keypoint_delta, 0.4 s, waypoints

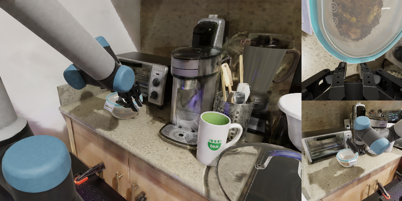R -54 337 712, 46 87 16, 48 -40 78, 25. Camera 415, 1 40 92, 100 -1 0

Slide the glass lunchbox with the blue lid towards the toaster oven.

R494499506503497504498501497
